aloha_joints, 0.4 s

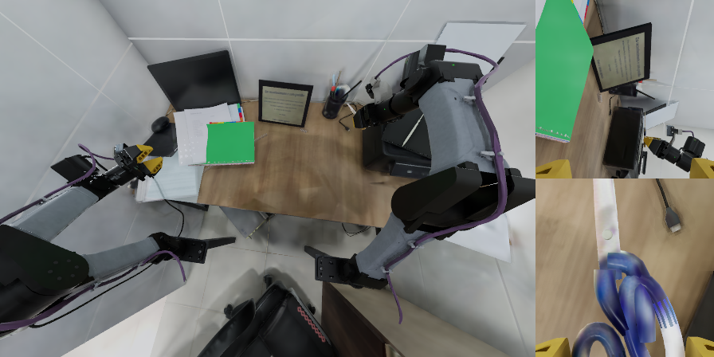R joints -6 126 125 -68 -11 -22, 507 -333 175, 37 15 -92, 32 -95 -2, 48. L joints 45 80 40 -8 77 -45, 306 390 190, 80 -58 -17, 16 -7 98, 50. Camera 102 -59 628, 33 9 -94, 11 -99 -6
[0.788, 1.389, 0.690, -0.138, 1.337, -0.778, 0.54, -0.109, 2.201, 2.186, -1.186, -0.189, -0.388, 0.52]

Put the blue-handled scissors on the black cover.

[0.788, 1.389, 0.690, -0.138, 1.337, -0.778, 0.53, -0.210, 2.161, 2.253, -1.198, -0.064, -0.122, 0.05]
